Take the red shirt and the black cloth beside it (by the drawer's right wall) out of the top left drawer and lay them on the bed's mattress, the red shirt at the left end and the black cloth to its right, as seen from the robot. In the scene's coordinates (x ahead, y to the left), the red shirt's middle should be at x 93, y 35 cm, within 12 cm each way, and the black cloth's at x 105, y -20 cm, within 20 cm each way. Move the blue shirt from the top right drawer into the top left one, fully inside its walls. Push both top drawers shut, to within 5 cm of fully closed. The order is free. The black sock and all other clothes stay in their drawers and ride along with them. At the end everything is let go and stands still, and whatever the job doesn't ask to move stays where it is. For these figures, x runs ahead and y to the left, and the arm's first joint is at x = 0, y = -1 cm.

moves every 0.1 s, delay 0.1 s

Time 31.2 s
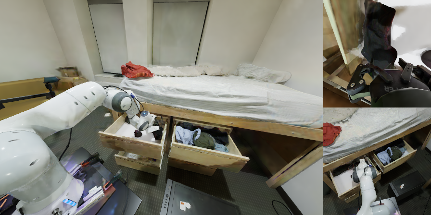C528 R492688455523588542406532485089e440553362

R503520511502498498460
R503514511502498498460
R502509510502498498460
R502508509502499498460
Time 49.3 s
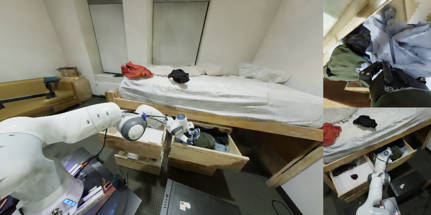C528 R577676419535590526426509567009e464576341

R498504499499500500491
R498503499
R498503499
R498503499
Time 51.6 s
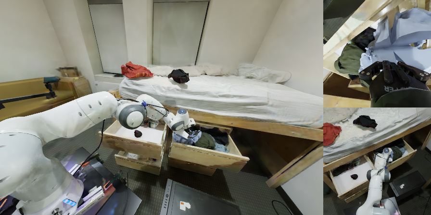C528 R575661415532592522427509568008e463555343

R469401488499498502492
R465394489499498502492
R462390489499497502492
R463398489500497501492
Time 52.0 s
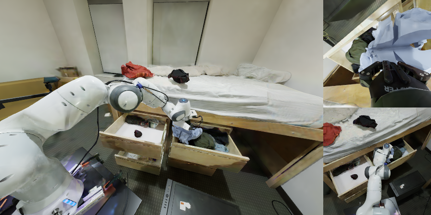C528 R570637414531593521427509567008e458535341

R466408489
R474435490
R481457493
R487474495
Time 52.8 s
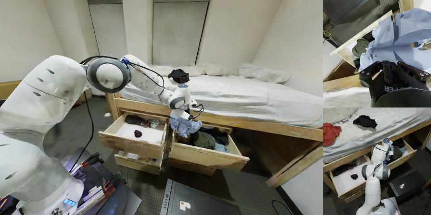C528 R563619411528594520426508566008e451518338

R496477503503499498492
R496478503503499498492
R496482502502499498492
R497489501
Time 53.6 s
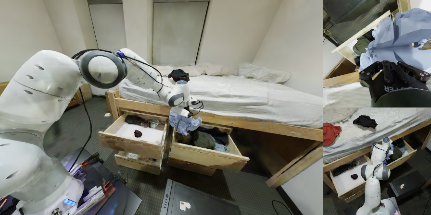C528 R562613411530593522425508566008e449514336

R503502502
R503501503
R503501503
R503501503
R503501503
R503501503
R479503505500498500492
R455505507499496501492
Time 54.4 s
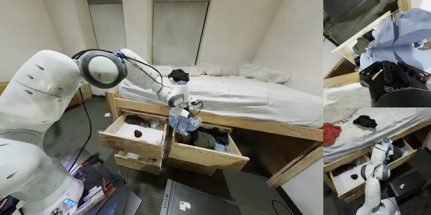C528 R561614411530593522425508566008e448514336

R428505509498492501492
R406501508497488502492
R395494505497486502492
R392488500497485502492
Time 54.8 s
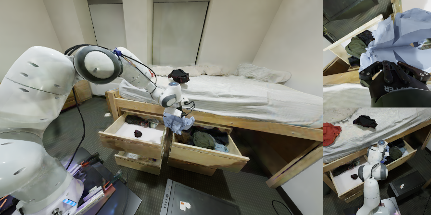C528 R545617418528593523420510559008e443510337

R394486496498484501492
R397486495498483501492
R400492495498483500492
R402497496497483500492
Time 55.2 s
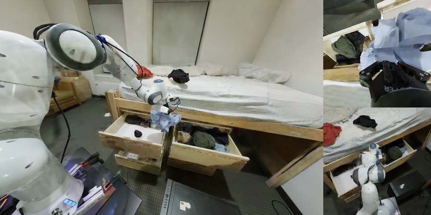C528 R513615424523594526410510542008e430499333

R410512497497484500492
R417524499498484500492
R437541499498487500492
R454553499498488500492
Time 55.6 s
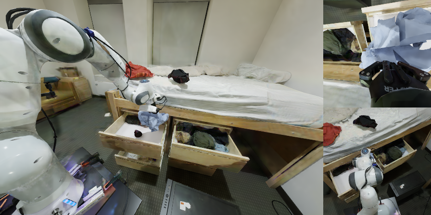C528 R490620427519594527404511527008e424496331

R475563499498492500492
R490570502498494499492
R501575503499497500492
R507577505
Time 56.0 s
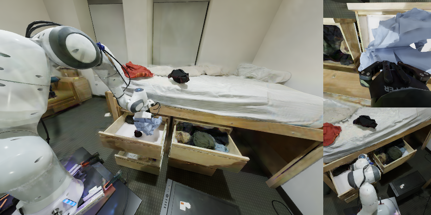C528 R479640427516595527402512517008e427503340

R510576509
R511576511
R510575513500500501492
R508575513
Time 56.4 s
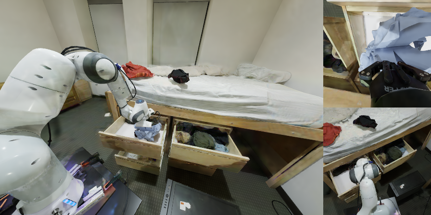C528 R480660428516595526402512516008e433515349

R508569512
R507564511
R506544507500500501492
R504526504
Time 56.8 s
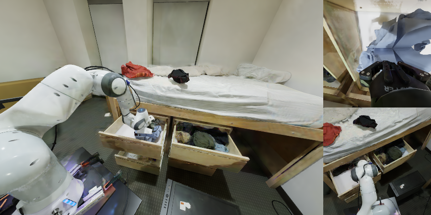C528 R481680430515595526402511515008e438530356

R504511502499500501540
R503504500499500501540
R502502498499500501540
R501503496499500501540
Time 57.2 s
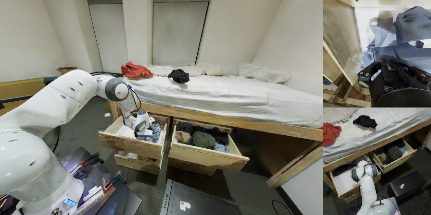C528 R482684432515595526402512515027e439535358

R500504496498500501533
R500504495498500501525
R500504495498500501516
R500504496498500501507
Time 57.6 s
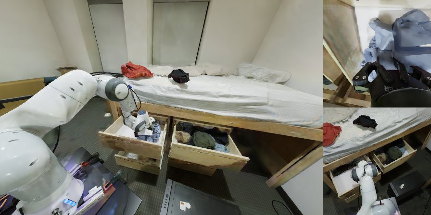C528 R482684431515595526402511515060e439535358

R500503497
R500501498
R500500500
hold
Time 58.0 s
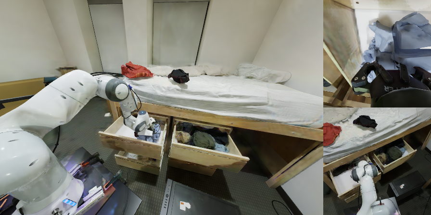C528 R482685431514596525402511515060e439536358

hold
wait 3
R499477494499500501500
R498454488
R498426479496500502500
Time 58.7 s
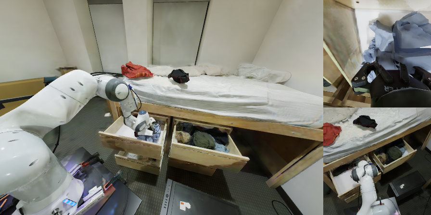C528 R482684431514596525402511515060e439534357

R495404468494500503500
R492401447493500503500
R489406430492500504500
R486435404493501503480
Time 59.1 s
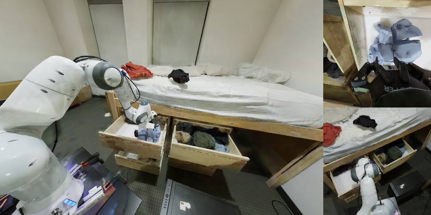C528 R484658425512597520402509515060e435515347

R486461386494502502480
R486486379495503501465
R487500382497503500475
R491514400500503498461
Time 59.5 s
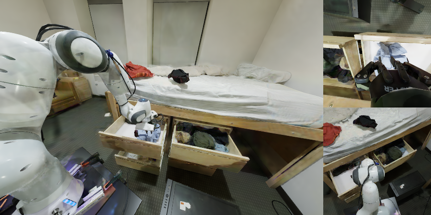C528 R484652394510599513402508517030e434501333

R495524416502503496470
R500548451505503494479
R505570480507502493488
R505579504508501493500
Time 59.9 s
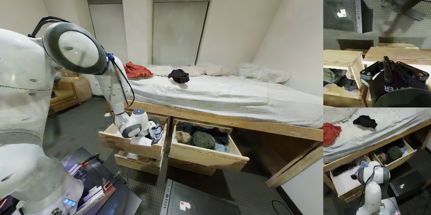C528 R485660375514598514403511520002e439502329

R505581515508500493500
R504559515507500494500
R503535512506501495500
R503514509504501497500
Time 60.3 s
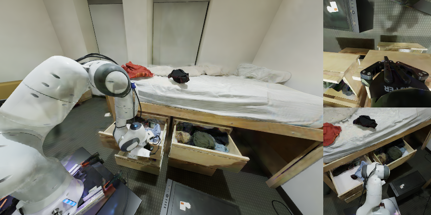C528 R485682375519596519403515521000e452520339

R504499507504501497500
R503493507503501498500
R502492505503501498500
R500493503503501498500
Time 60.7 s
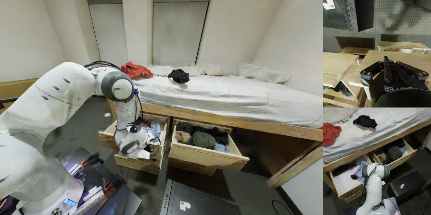C528 R486684376520596520404516521000e453525341

R500493503
R498495501
R497496499
R497498498
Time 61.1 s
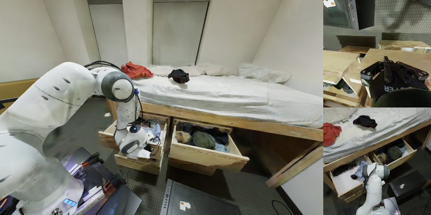C528 R486683378522595522404517522000e453525341

R497498497
R498498498
R499498499
hold
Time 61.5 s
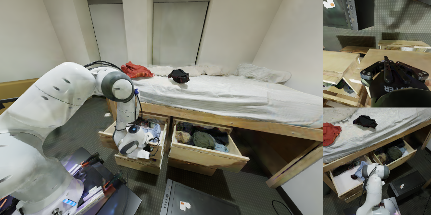C528 R485683377522595522404517522000e453525341

R501498500
hold
hold
hold
hold
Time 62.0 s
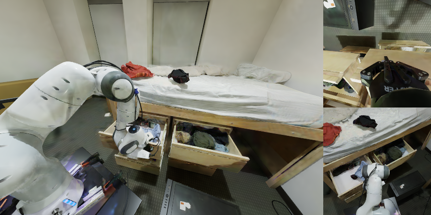C528 R486682377522595522404517523000e453524341

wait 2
R502501510500499500500
R504501521501498499500
R507501528501497499500
R508502532501497498500
R510503540501496498500
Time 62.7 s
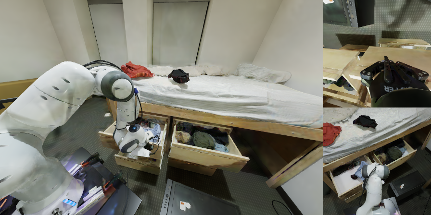C528 R486681382522594525404517521000e453524341

R511505547501496497500
R516504566503494496500
R519504583504493495500
R522504596506493494500
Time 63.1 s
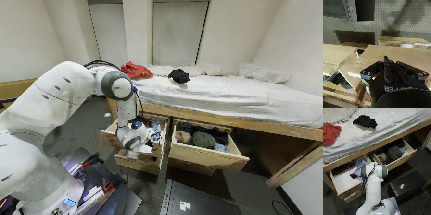C528 R488681391521594526403517517000e450526344

R524503605507493493500
R524504607509493492500
R524505605509494492500
R524506602510494491500
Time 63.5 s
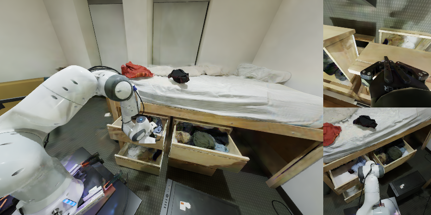C528 R493679416523591533403521511000e447531350

R523508598511495491500
R523509595512495490500
R523510594514495490500
R522510591515496489500
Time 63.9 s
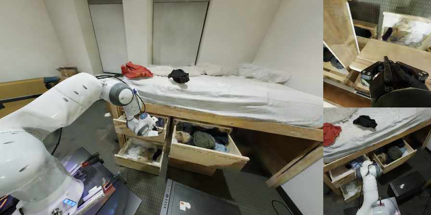C528 R497679439527586543404526508000e445542356

R521510587516496488500
R518510576516496488500
R515510565515496489500
R513510553513497490500
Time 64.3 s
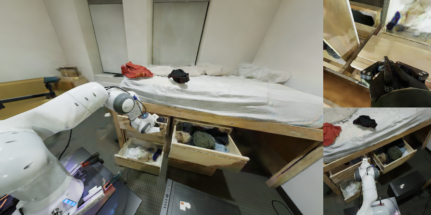C528 R501679458532578554406533508000e444555360

R510509544511497492500
R508508540510498493500
R505507539509498493500
R504507538509498494500
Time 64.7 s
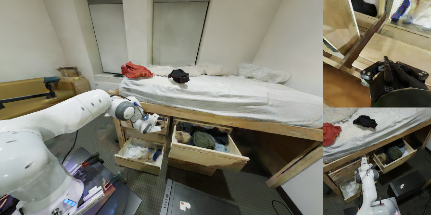C528 R505680467535572559407537509000e444565360

R502506537509498494500
R500507530508498494500
R498508523507498495500
R497508517506498496500
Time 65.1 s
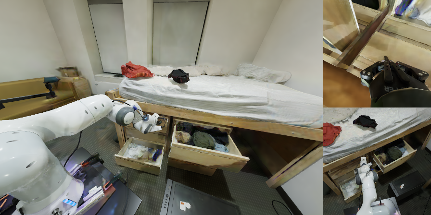C528 R506680473536568563409539510000e443572360

R496507513505498497500
R495507510504499497500
R495506509503499498500
R495506509503499498500
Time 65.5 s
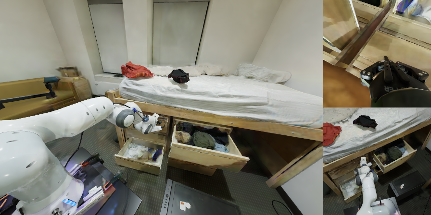C528 R507681474537567565409540510000e442576360

R495505508503499498500
R496502508502499498500
R497499507
R498497507
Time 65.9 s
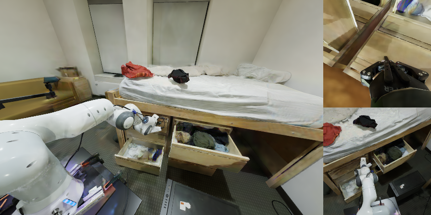C528 R505683475537565566409541510000e442579360

R499496505
R500497504
R500497502
R501498500
